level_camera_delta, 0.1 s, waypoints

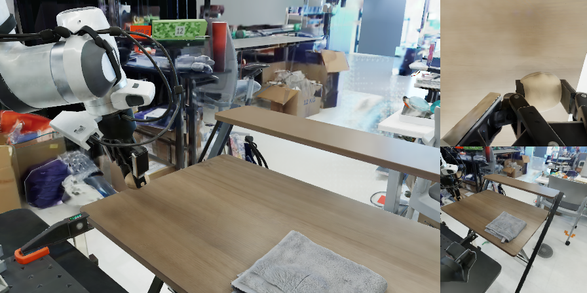R -181 341 730, 15 97 17, -70 -2 72, 43. Camera 400, 0 35 94, 100 0 0

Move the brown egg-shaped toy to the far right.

R544471470497500501460
